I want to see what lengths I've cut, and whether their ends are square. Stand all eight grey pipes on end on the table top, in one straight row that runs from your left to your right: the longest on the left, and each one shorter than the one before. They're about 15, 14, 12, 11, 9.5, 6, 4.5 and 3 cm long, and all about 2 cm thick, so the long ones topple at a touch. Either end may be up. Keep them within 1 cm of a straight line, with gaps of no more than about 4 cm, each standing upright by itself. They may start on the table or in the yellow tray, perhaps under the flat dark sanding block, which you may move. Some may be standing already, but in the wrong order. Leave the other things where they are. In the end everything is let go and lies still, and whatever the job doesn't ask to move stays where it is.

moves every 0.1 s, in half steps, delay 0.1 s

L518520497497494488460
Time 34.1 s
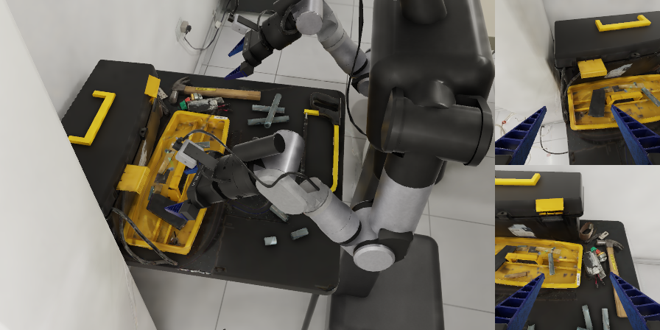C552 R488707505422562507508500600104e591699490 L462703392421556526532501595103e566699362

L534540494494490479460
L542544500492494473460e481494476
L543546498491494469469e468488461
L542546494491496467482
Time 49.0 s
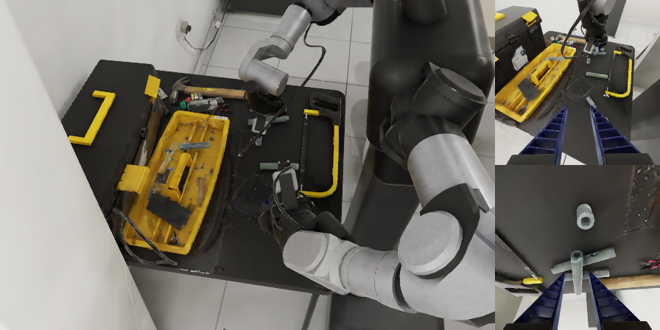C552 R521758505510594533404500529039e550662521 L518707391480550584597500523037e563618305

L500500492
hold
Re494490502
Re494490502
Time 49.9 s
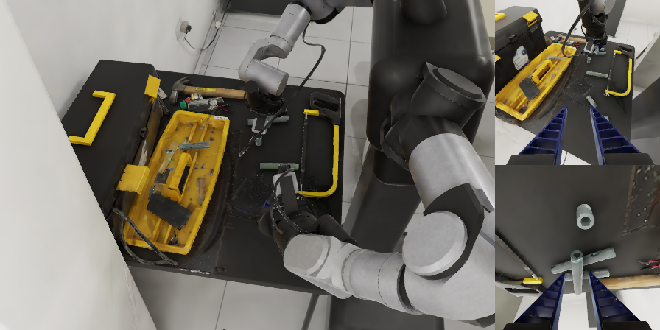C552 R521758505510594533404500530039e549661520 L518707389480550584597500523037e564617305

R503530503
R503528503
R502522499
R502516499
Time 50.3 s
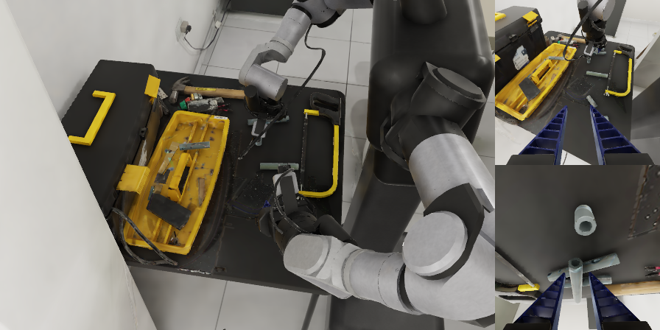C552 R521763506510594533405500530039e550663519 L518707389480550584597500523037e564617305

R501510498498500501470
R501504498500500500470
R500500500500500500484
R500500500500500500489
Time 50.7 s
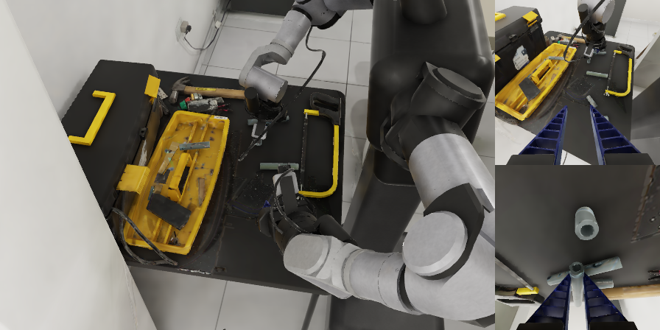C552 R521765506510594533405500530020e550664519 L518707389480550584597500523037e564617305

R494472481488502503489
R491446463477502509489
R481434443476504511490
R483434426477506507490
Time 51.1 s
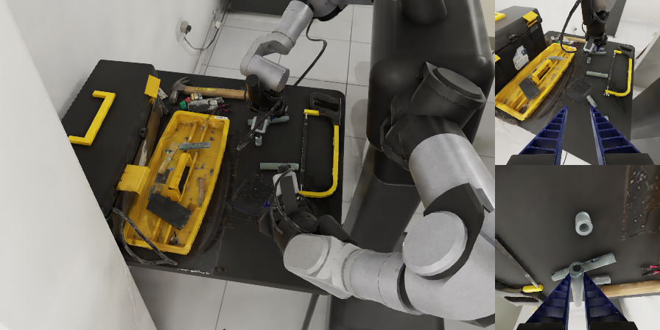C552 R520758502508597524405500532020e551660524 L518707389480550584597500523037e564617305

R480434424481506507490
R480436431484506509490
R483436426479504508490e499492502
R483434426477504509490e502492506
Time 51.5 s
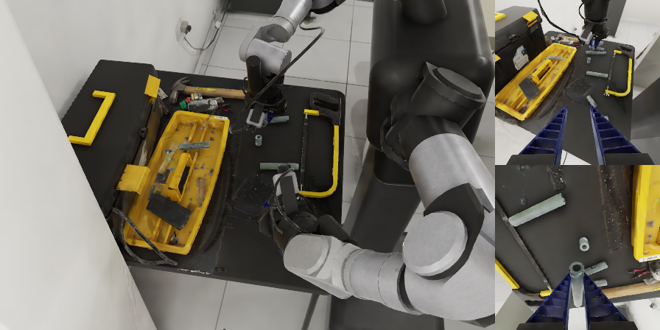C552 R517745486503600509407500536020e550655526 L518707389480550584597500523037e564617305

R486448431474504510490
R486460437472502512490
R488476437472502512490
R488484431472500512490
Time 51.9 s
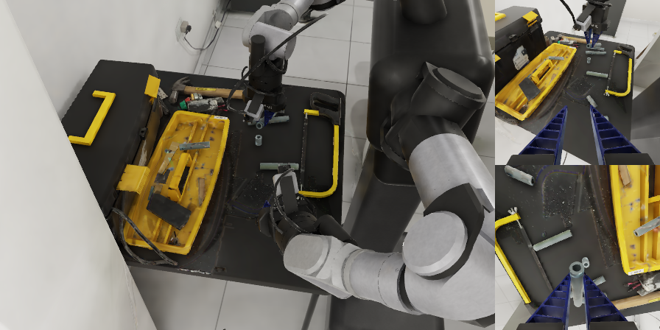C552 R514735472495599490408500539020e552654528 L518707389480550584597500523037e564617305

R486490431472502512490
R485494434472502510490
R485498434472500510490
R484498432474500512490e519538493
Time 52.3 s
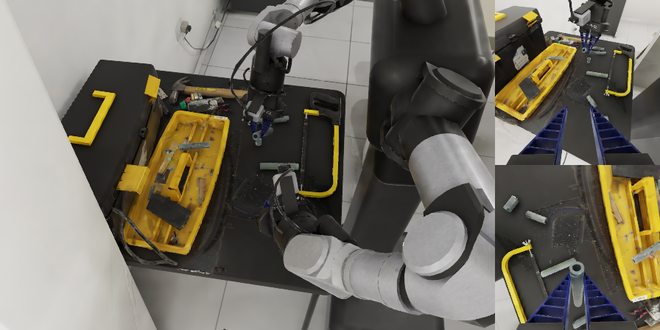C552 R510733458487594470408500540020e555658529 L518707389480550584597500523037e564617305

R486498429474502512490e518542489
R485498427474502510490
R486500431476500509490
R484502432476500511490
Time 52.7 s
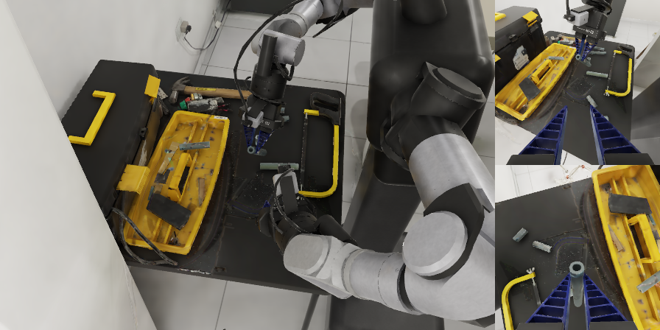C552 R506733444479586453409499541020e559665527 L518707389480550584597500523037e564617305

R485504434476502509490
R485502434474502510490
R483504434476502511490
R485504434476502511490
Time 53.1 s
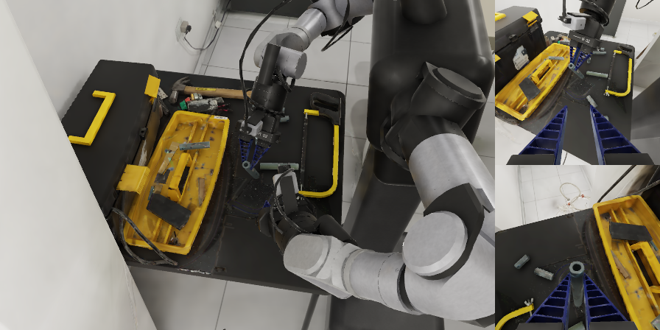C552 R503733430471574439409499542020e562672523 L518707389480550584597500523037e564617305

R486506431476500509490e521546465
R487510433476500509490e520546461
R483508434474504510490
R484510438477502509490
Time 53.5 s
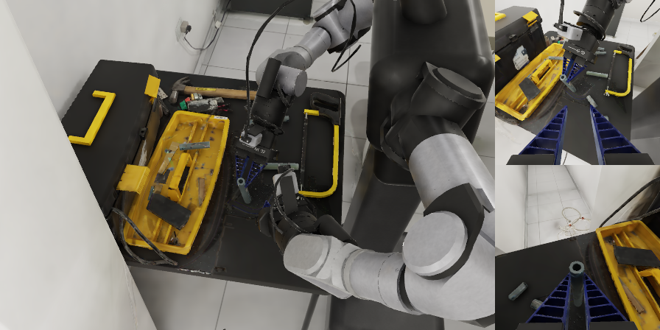C552 R499734416465559427410499543020e565681516 L518707389480550584597500523037e564617305

R493508462487500506490
R493508469489502505490
R493508460485502506490
R495508462485500504490
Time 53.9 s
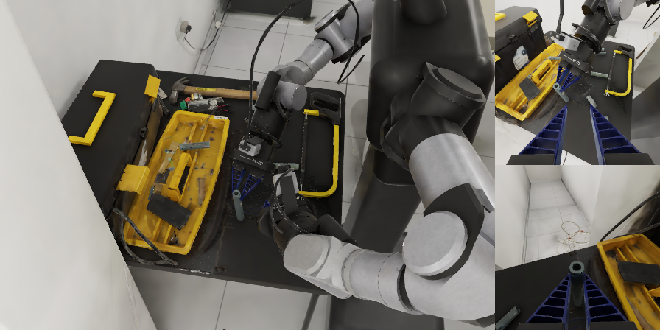C552 R496735407461548421410499544020e566685511 L518707389480550584597500523037e564617305

R495508476490500503490
R494508481493500504490
R498508480493500504490
R497510484494500502490
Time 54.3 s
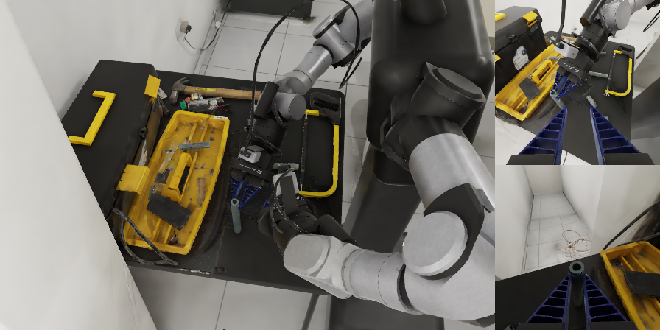C552 R495737402459541418410499544020e565686507 L518707389480550584597500523037e564617305

R498508486494500502490
R499506488495500504490
R501506487
R499506488496500501490
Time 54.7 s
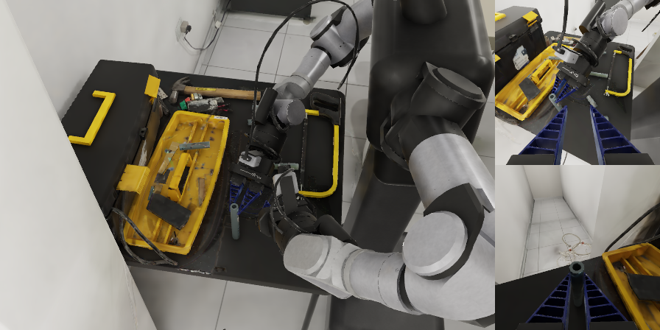C552 R495739400458537417410500545020e563685506 L518707389480550584597500523037e564617305

R499506488494500502490
R500506494
R502506499e501502498
R502506501e508506498
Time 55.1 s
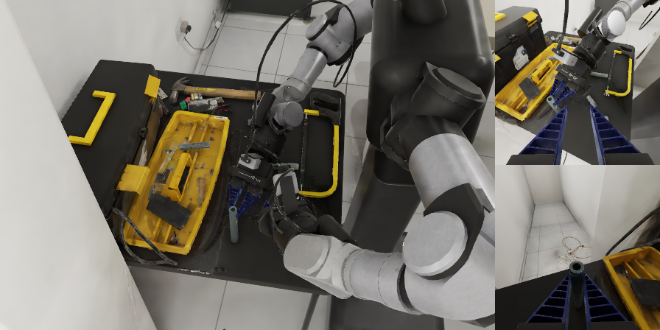C552 R494739398458534416411500545020e560684505 L518707389480550584597500523037e564617305

R502506501
R502506501
R502506501
R502506499
R502506499
R502506501
R502506501
R502506501
R504506501502500499519
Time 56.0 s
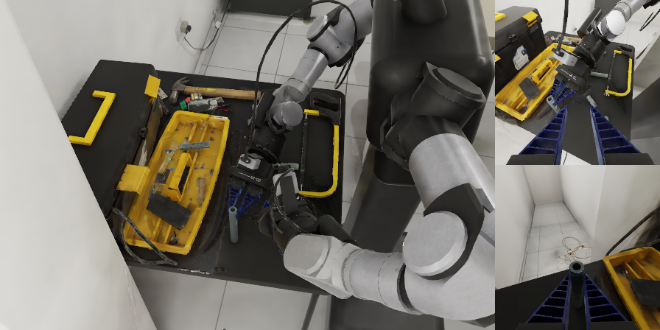C552 R494739398458533416411500545020e561685505 L518707389480550584597500523037e564617305

R504504501502500499519
R517490493503498495513
R503484512511510495500
R497478526519520493500
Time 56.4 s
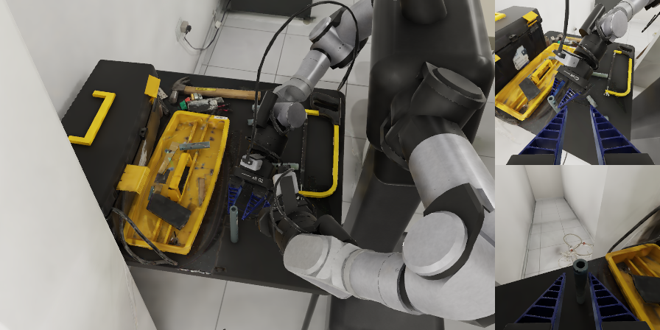C552 R496739398459538417410500544037e565687504 L518707389480550584597500523037e564617305

R498478542523526485500
R501470546523526485500
R504478551525524485500
R505484555522524483500
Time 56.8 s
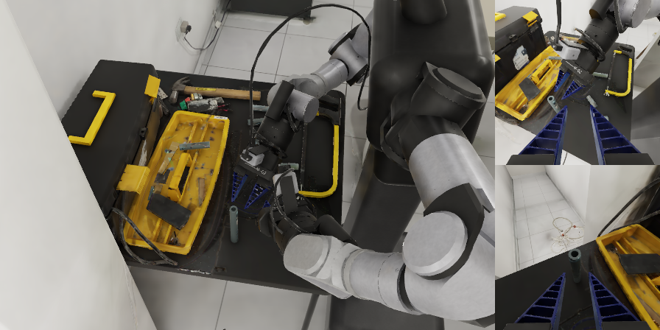C552 R498737406453557432418500557038e576694499 L518707389480550584597500523037e564617305

R503490562522524483500
R502494566524524483500
R500498566522524483500e473490506
R501502568520524484500e469488509
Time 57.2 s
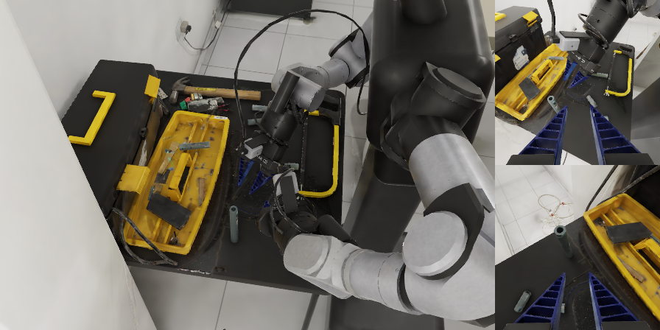C552 R501737418455574450427501568038e576694497 L518707389480550584597500523037e564617305

R503508570522524481500
R500508566521526479500
R499508563519528480500
R501510562519528480500
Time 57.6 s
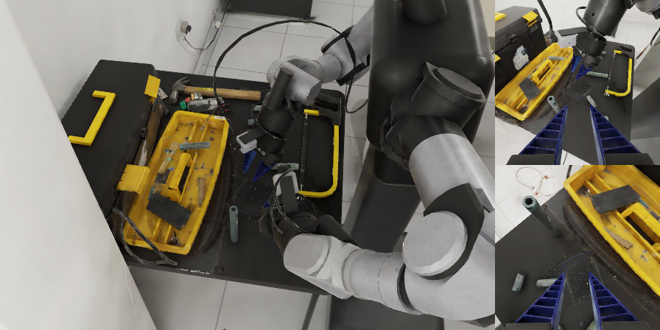C552 R505740431463588469437501578038e569692497 L518707389480550584597500523037e564617305

R504512557517528479500e458478506
R502514558517528479500e452472514
R499516563519526480500
R503518555517528479500
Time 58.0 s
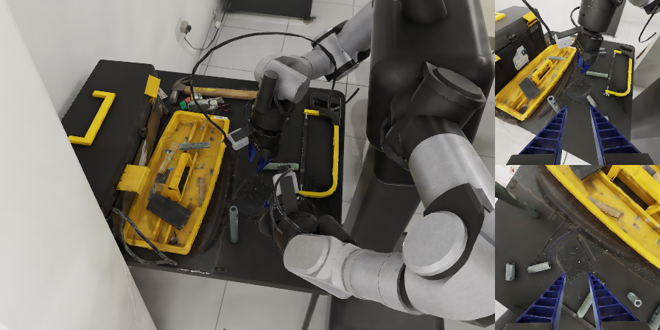C552 R508743442477596485451501587038e562688497 L518707389480550584597500523037e564617305

R504518551514528477500
R506520550514528475500e460472507
R506522548514530475500e458466512
R501526554514528477500
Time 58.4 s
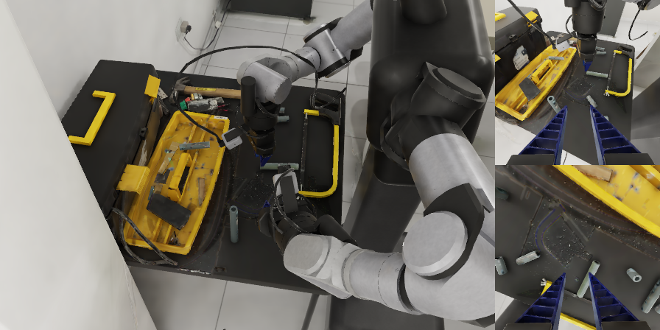C552 R512748450496600496465503594038e556685496 L518707389480550584597500523037e564617305

R509530547512526476500
R512532542511528474500
R503518526508518485500e474476503
R502518522507516490500e475474507
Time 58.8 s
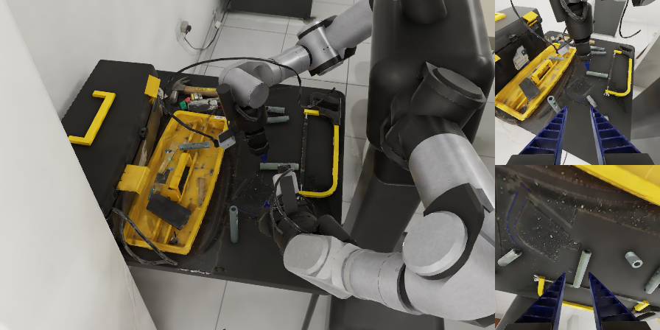C552 R515753457516599500480503598038e551681494 L518707389480550584597500523037e564617305

R501524527509518489500
R505526526509518487500
R500516515506512492500
R497514511505512496500e481480499
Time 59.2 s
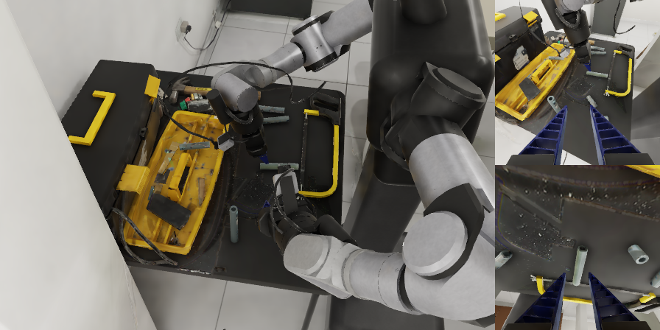C552 R518758461526597501489502599038e547678493 L518707389480550584597500523037e564617305

R496516507505512496500e479478500
R493516521509512495500
R498514513507510496500
R496512509506510498500
